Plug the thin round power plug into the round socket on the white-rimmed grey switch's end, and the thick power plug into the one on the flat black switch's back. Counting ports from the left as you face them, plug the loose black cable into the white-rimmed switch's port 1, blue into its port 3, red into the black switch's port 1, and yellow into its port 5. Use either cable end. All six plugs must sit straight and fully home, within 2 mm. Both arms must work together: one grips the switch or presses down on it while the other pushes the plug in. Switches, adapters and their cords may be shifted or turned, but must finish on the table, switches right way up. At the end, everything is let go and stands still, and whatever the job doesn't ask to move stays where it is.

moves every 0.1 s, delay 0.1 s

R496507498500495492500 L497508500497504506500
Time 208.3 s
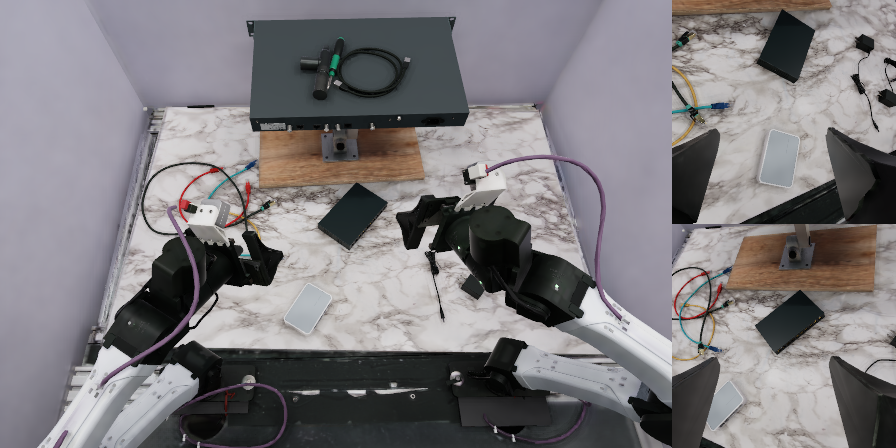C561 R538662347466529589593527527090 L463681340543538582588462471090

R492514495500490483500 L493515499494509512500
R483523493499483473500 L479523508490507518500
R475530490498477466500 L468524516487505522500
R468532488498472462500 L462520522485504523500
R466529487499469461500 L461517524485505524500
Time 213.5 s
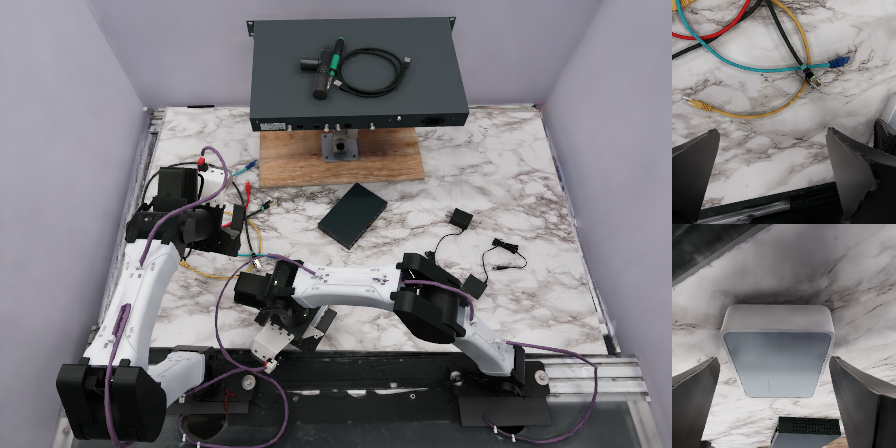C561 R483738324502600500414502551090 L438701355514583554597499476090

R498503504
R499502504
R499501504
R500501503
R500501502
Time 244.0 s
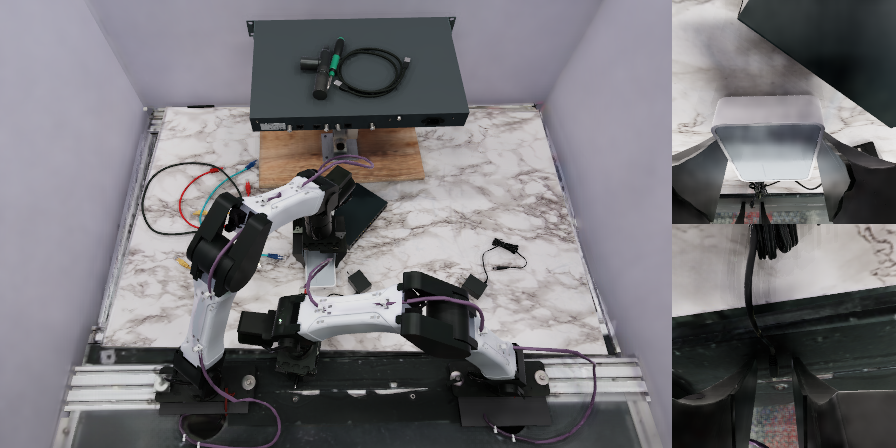C561 R480740294501600500598499481028 L490739359501600498600499503070

R500500500500500501472 L501502502
R499499500500500501482 L501502502
R498498500500500501494 L501502502
R498498501500500501494 L501502502
R498498500500500501494 L501502502
R498498500 L501502503
R498498500 L501502502
R498498500 L501502503
R498498500 L501502502
R498498500 L501502502
R498498500 L501502502
R498498500 L501502503
R498499500 L501502503
R498498500 L501502502
R498499500 L501502502
R498499500 L501502503
R498498500 L501502503
R498499500 L501502502
R506489500500494500494 L501502502
R514480500500488499494 L501502503
R520475504500476499494 L501502503
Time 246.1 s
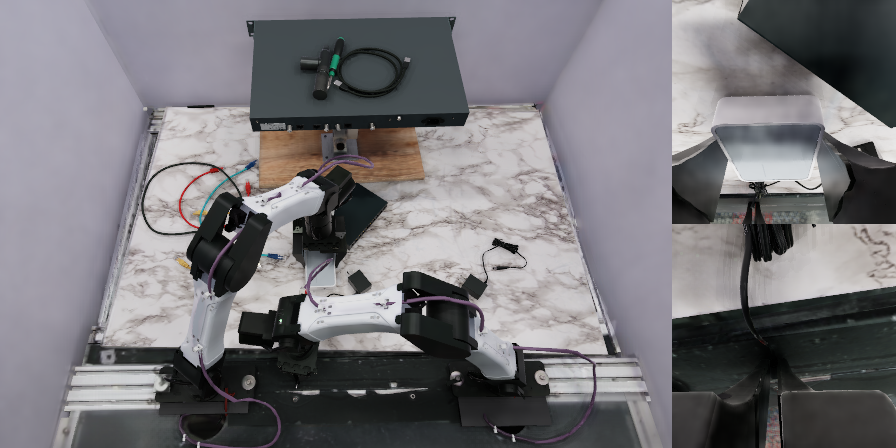C561 R481740294502600499599498483007 L490739359501600498600499503070

R525471509500466499494 L501502502
R528472513500457499494 L501502502
R530477516500452498494 L501502502
R531479519500450498494 L501502502
R531479519500449498494 L501502502
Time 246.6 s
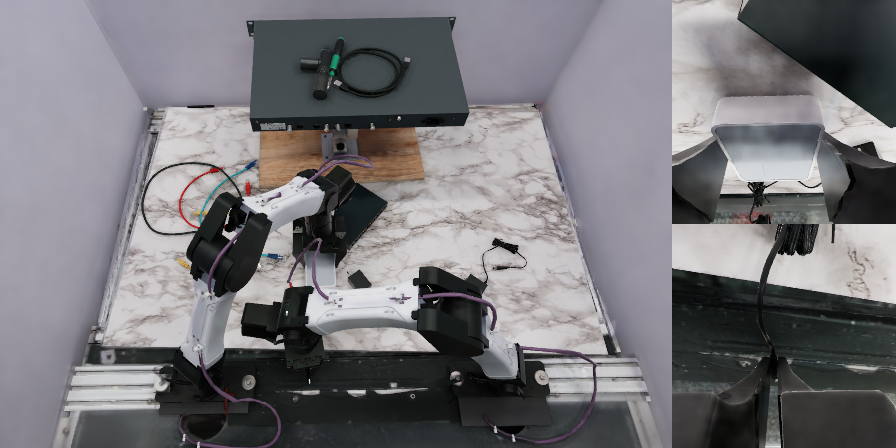C561 R487733296500600500596500527007 L490739359501600498600499503070

R529479518500447499494 L501502503
R528479517500446499494 L501502502
R525484519501445499494 L501502502
R522488521501445498494 L501502503
R520492522501445498494 L501502503
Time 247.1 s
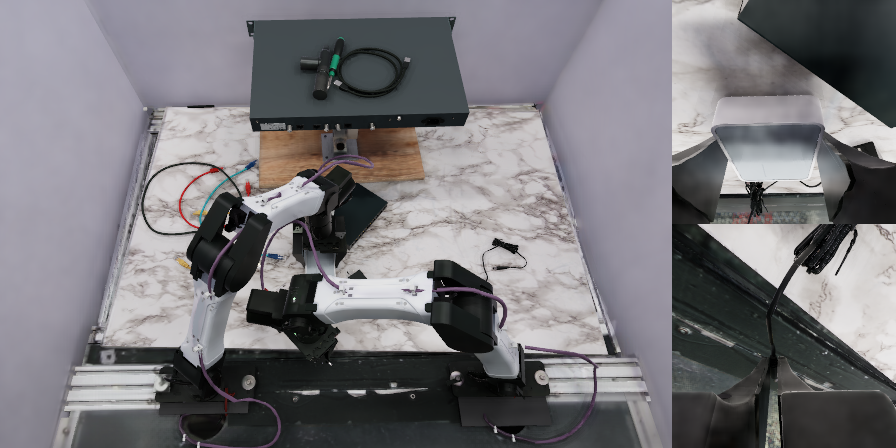C561 R493728302499600500564500577007 L490739359501600498600499503070

R518494524501444498494 L501502502
R517494524501444499494 L501502502
R517494523500444499494 L501502502
R518494522500444499494 L501502503
R516494522500444499494 L501502502
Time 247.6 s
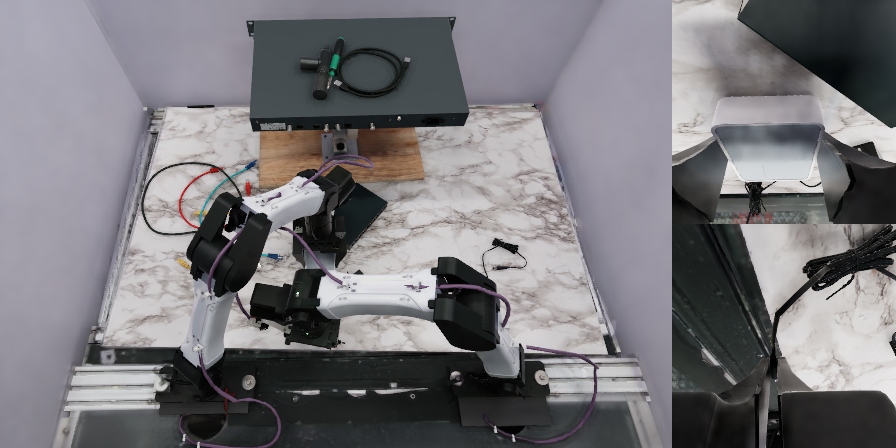C561 R497728309500600500507500600007 L490739359501600498600499503070

R511496523500444499494 L501502502
R504497523500444500494 L501502502
R498499524500445500494 L501502503
R496500524500446500494 L501502502
R493501523500450501494 L501502502
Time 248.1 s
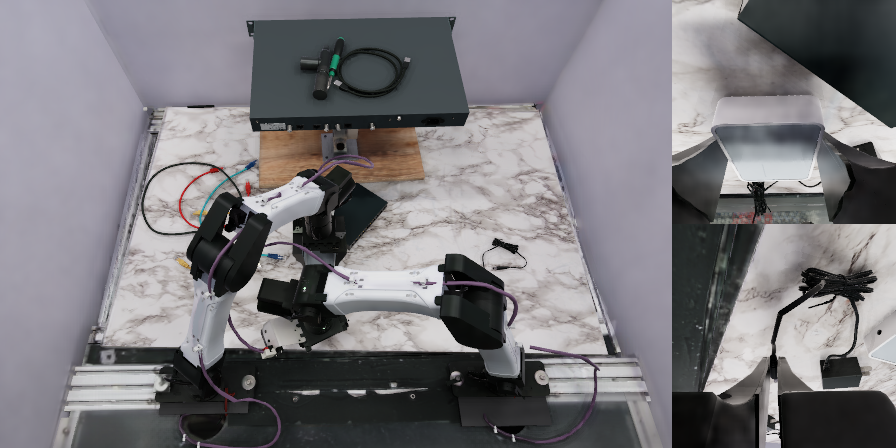C561 R499727316501600501448500585007 L490739359501600498600499503070

R492503522499454503494 L501502502
R489504521499461505494 L501502502
R487506520498467507494 L501502502
R486506520498474508494 L501502502
R485507519497479509494 L501502503
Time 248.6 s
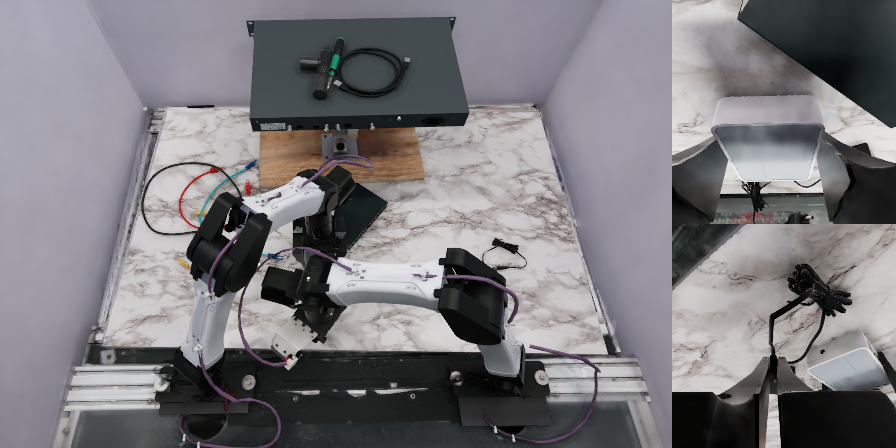C561 R495729325497600502417497556007 L490739359501600498600499503070

R489507515496485508494 L501502502
R492507511496489506494 L501502502
R495506504496492504494 L501502502
R497505499496494502494 L501502502
R499505496496496501494 L501502502
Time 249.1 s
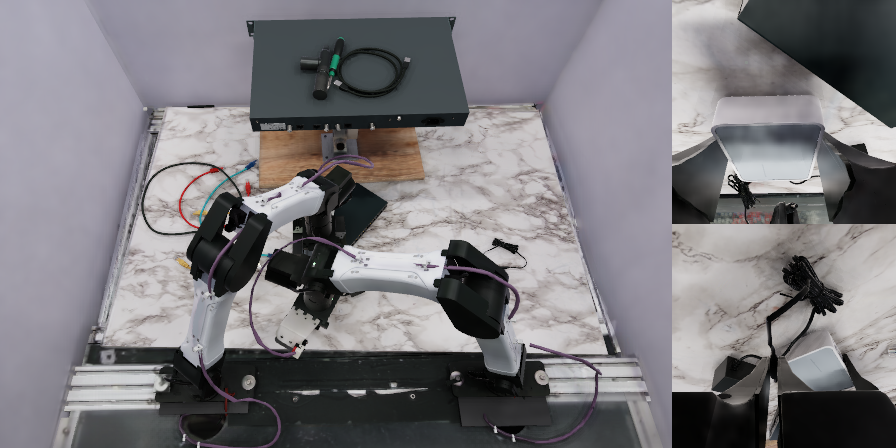C561 R492730331490600501411491545007 L490739359501600498600499503070

R501506496496497501494 L501502502
R501506496496498501494 L501502502
R501506496496498500494 L501502502
R501504496496499500494 L501502502
R501502498 L501502502
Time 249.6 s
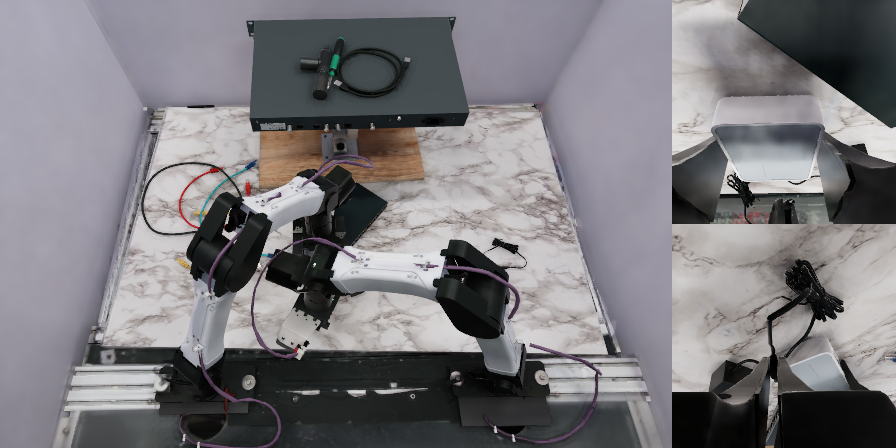C561 R492731330490599499410491544007 L490739359501600498600499503070

R501502498 L501502502
R502502499 L501502502
R501501499 L501502503
R502501499 L501502502
R502501500 L501502502
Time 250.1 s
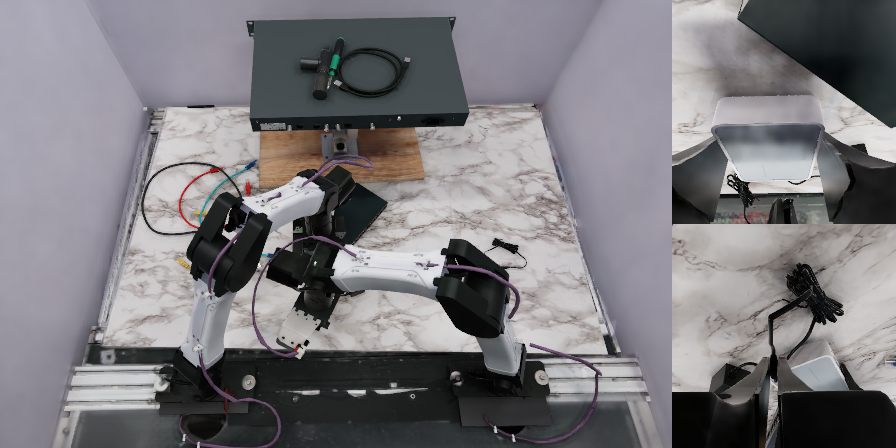C561 R492731329489599497410491544007 L490739359501600498600499503070

L501502502
L501502502
L501502503501500500514
L501502502501500500510
L501502502501500500508
L499498498
L499498498
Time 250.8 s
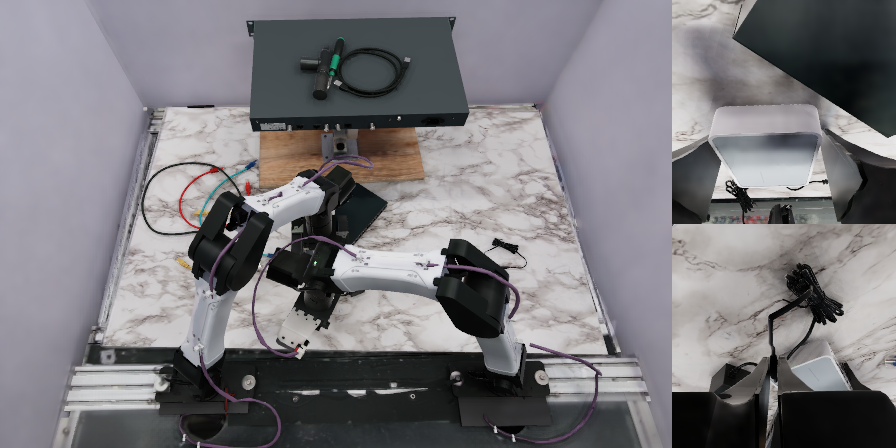C561 R492731329489599497410491544007 L490741360501600498600499503079

L499498498
L500497496504500501500
L500496493507499501500
L500495488507500501500
L498494485506500502500
L499495485503500502500
L499495486
L499495488499499501480
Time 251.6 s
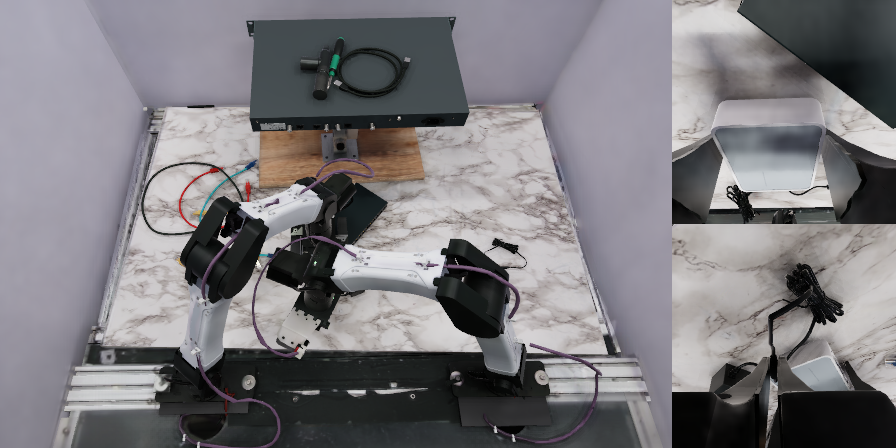C561 R492731329489599497410491544007 L490740359500600507600499502076

L499495488498499500480
L499495488498499500485
L499495488498499500490
L500495489498499500490
L501495491498500500490
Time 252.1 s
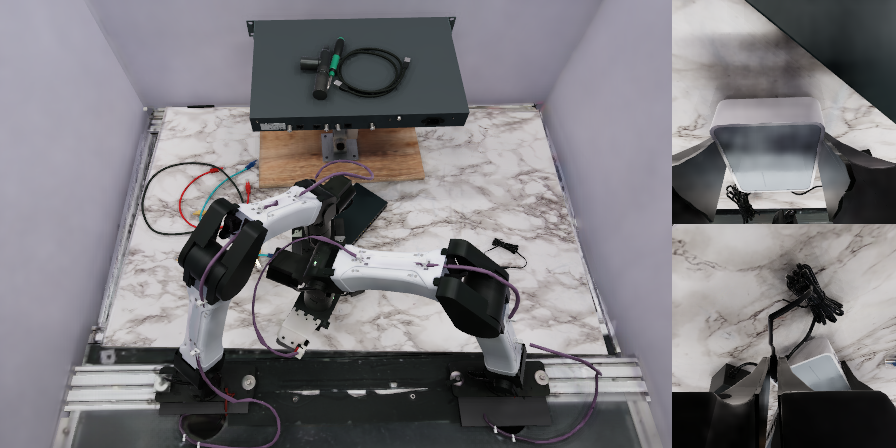C561 R492731329489599497410491544007 L489740358500600507600499503070

R499501504 L501495502
R498501509500499500494 L501495513
R495501514 L500497514
R491499517501499502494 L502499514
R488498515502499503494 L500502512
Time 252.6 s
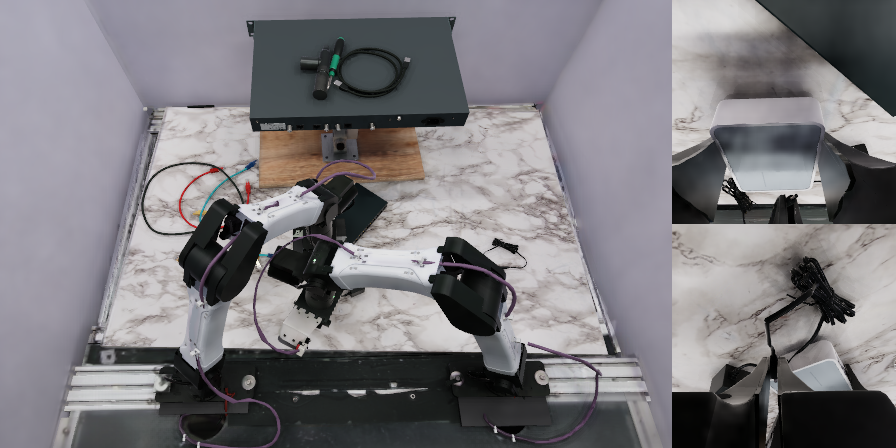C561 R493733332492600496411494545007 L490739358500600508600500503070

R486499512502499505494 L499503509
R487503509502499505494 L501502508
R487506507502499505494 L501500508
R490510505502499503494 L502500508
R493514503 L502499508
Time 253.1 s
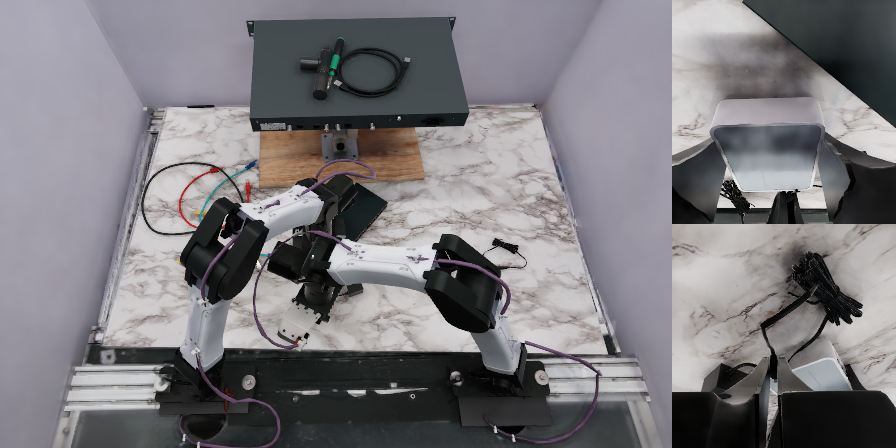C561 R492734334491600497411493545007 L489740359499600507600501503070

R494514501 L502499507
R494513500 L502499505
R495513498 L502499503
R495513497497498501494 L502499502
R496513496497498501494 L502499501
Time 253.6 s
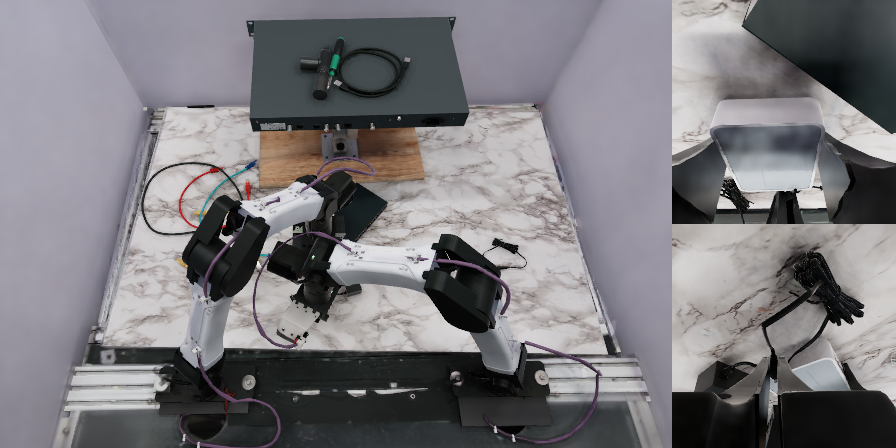C561 R491735335490600500411491545007 L489740360500600506600500501070

R496513496497498501494 L502499501
R496512496497498501494 L502499501
R496512496497498501494 L502499501
R496512496497498501494 L502499501
R496512496497498501494 L502499501
R496512496497498501494 L502499500
R496512496497499501494
R496512496497499501494
R496512496497499501494
R496512496497499501494
R497505497497499501494 L500498503
R498497499497500501494 L499498506500500500490
R495498499497499501494 L500497511
R493498498497499501494 L501497514
R491498496497499502494 L499499511
R491498494497499502494 L497503506
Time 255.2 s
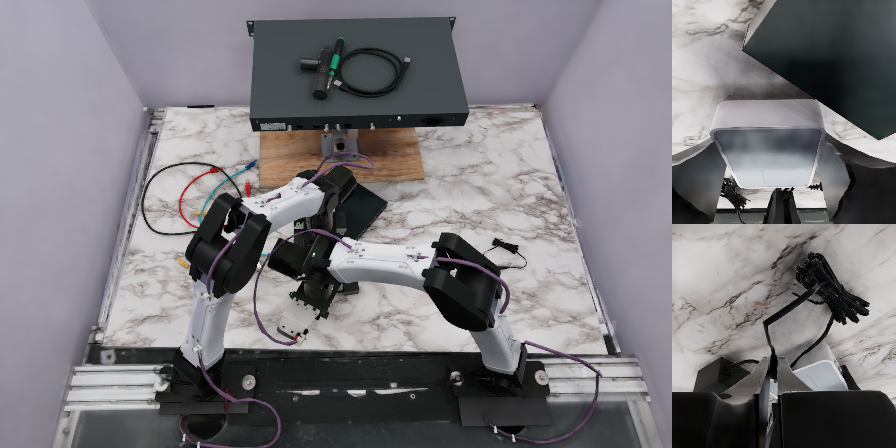C561 R491735337490600500411491545007 L490739364501600506600499503070

R492501494497499502494 L496504502
R490500497499499503494 L494507499500502503490
R491501498499499503494 L493507499500502504490
R493503497499499503494 L493507499500502504490
R494502497 L493507499500502504490
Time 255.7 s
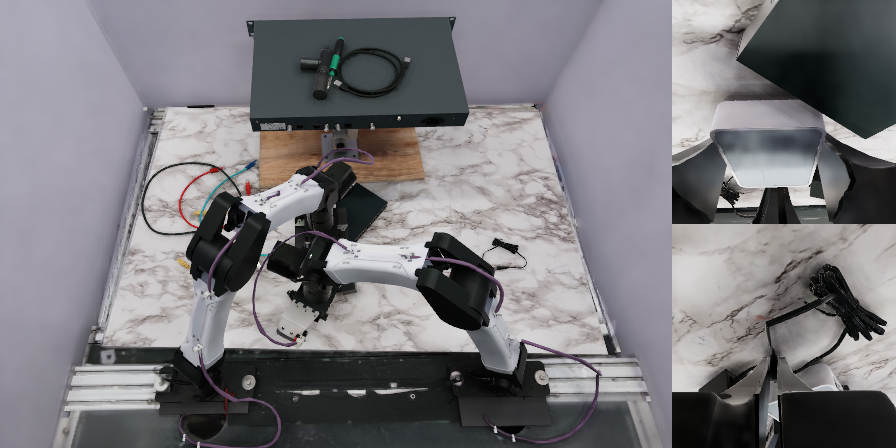C561 R491738336492600498411494545007 L491739364503600506600497503070

R493499496500499503494 L493507499500502504490
R493497497500499503494 L493507499500502504490
R493496497499499503494 L494506499500502503490
R494496498 L494504499501502503490
R494496497 L495503499
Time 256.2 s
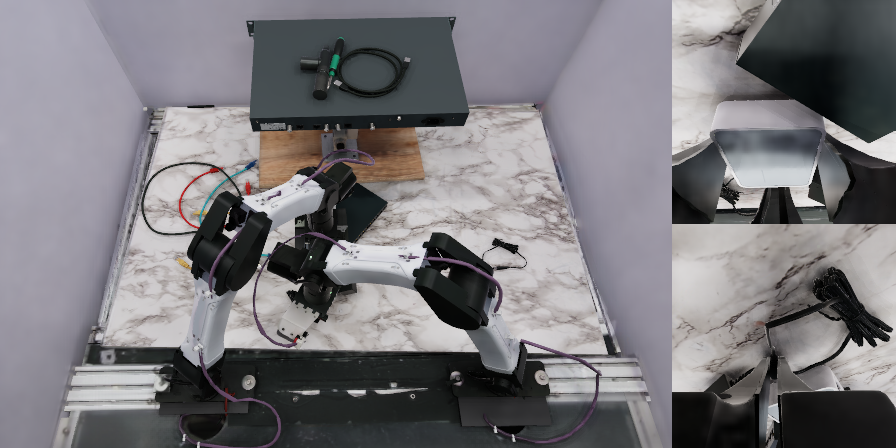C561 R491739336491600498411493545007 L491739364502600505600498503070

R493496497 L495503499
R494496498 L495503499
R495496499 L495503499
R496496499 L495503499
R496496500 L497501500
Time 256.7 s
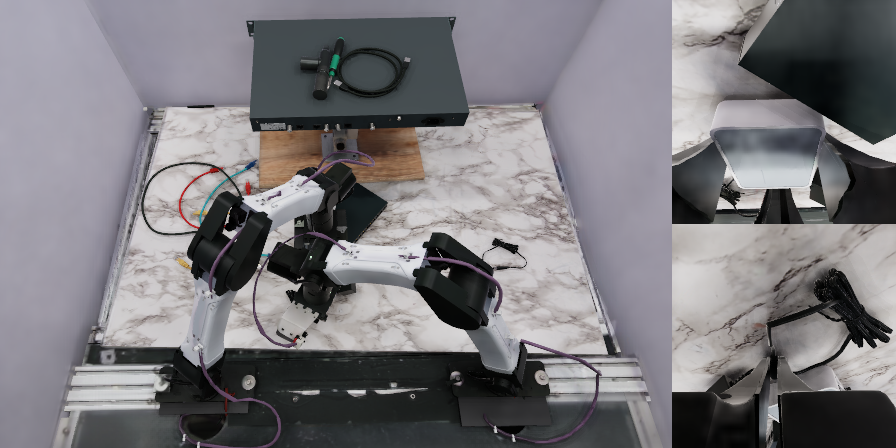C561 R491739336490599497411493545007 L490740364500600505600500502070

R497496500
R497496500
R498496500
R498496501
R498496501
R498497501
R498497501
R498497501
R498497501 L499500502
R498497501 L499500502
R498497501
R499497501
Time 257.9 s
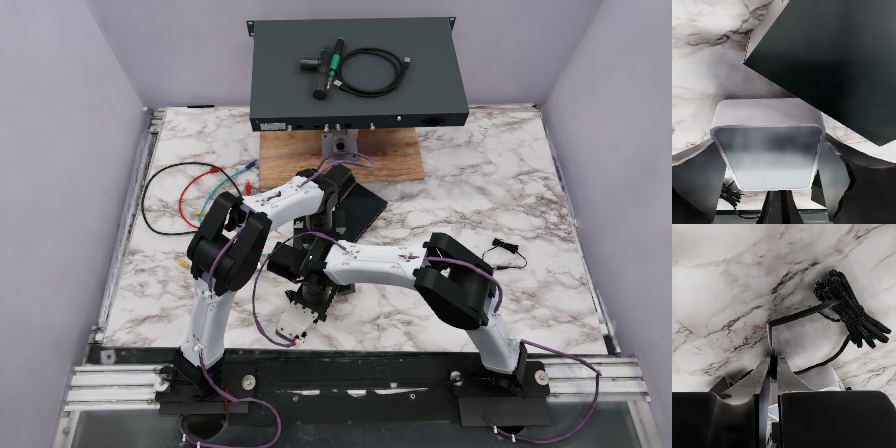C561 R490739335490599496411492545007 L490740364500600505600500502070

R500498501
R500498501
R500498501
R500498501
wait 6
R501498503
R501496505501502499494
R501496508
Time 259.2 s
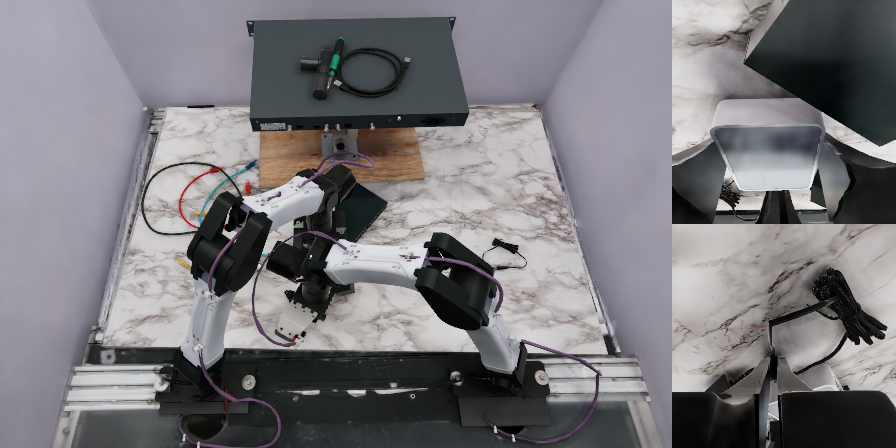C561 R489738336488599497411490545007 L490740364500600506600500501070

R502498511
R504501511501499498494 L500500498499500500490
R506504510501497497494 L499501495497500500490
R509507508501493496494 L499500495
R509507507501490496494 L499500495
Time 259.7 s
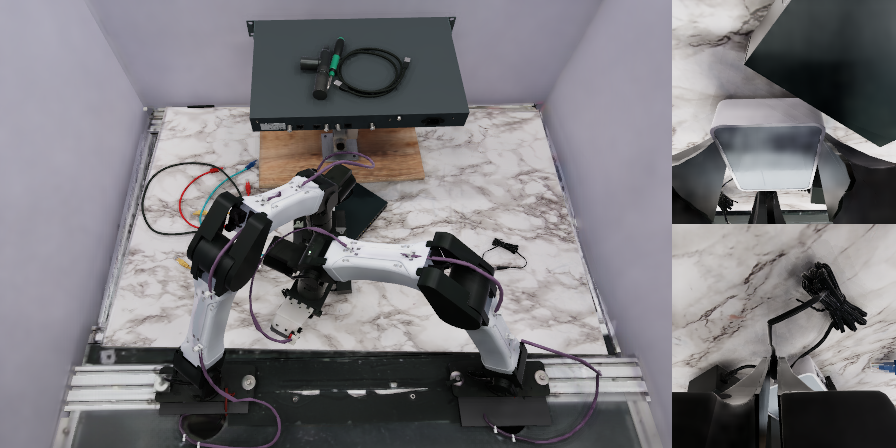C561 R487736337486599497409488541007 L490740364500600506600500501070

R509507507502487496494 L499500494
R509507507503485497494 L499500494
R511508507502487497494 L500501494497499500490
R514508506502490497494 L500501493496499500490
R514508506501498497494 L500501493496499500490
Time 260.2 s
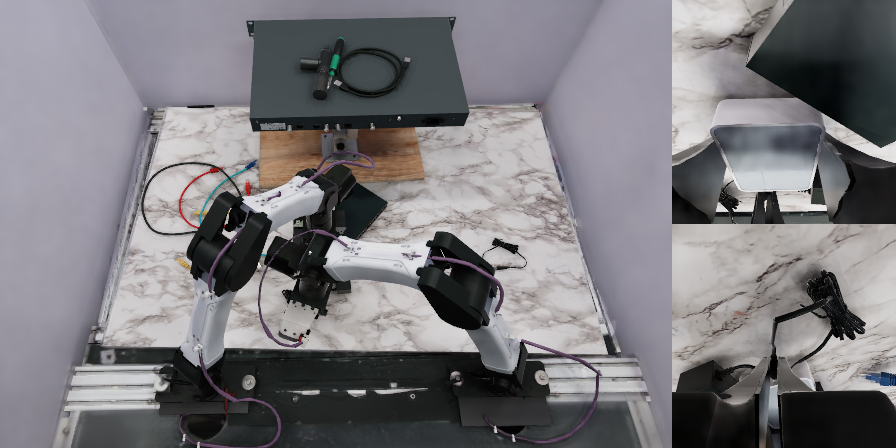C561 R487736337486599496404488527007 L489740364499600507600500501070

R514509506500505496494 L500501493497499500490
R513509506500512496494 L501501494497499499490
R512509506499516496494 L501501495
R511509506499517496494 L501501495
R509508507499516496494 L501501495
